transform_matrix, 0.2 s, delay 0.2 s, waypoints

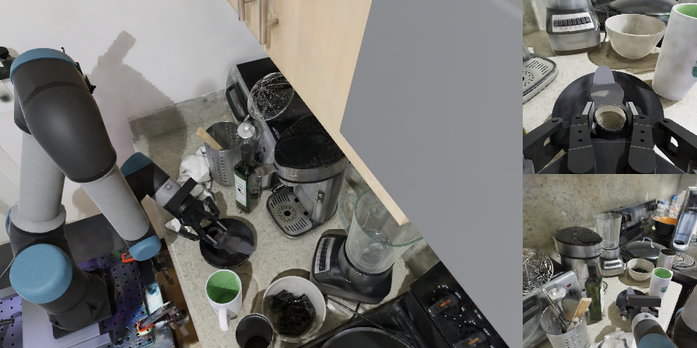R 396 1 78, 49 -70 -51, -82 -58 0, 37. Camera 325 -474 997, 24 54 -81, 92 -40 0
matrix: 0.298 -0.817 0.494 0.396 -0.418 -0.577 -0.701 0.001 0.858 0.002 -0.514 0.078; gripper: 0.037

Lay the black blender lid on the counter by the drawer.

matrix: 0.296 -0.818 0.494 0.397 -0.420 -0.576 -0.702 0.000 0.858 0.001 -0.514 0.066; gripper: 0.050
